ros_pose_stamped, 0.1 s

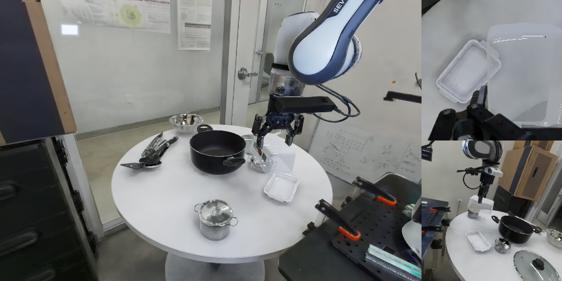R 390 76 217, 1 2 -100, 40 92 2, 79. Camera 45 542 509, 74 -51 -45, -55 -83 2
pose: {position: {x: 0.3903, y: 0.0759, z: 0.2173}, orientation: {x: 0.205, y: 0.979, z: 0.009, w: 0.005}}
gripper: {position: 0.0791}

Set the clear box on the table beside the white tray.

pose: {position: {x: 0.3865, y: 0.1087, z: 0.2182}, orientation: {x: 0.081, y: 0.997, z: 0.001, w: 0.003}}
gripper: {position: 0.0396}
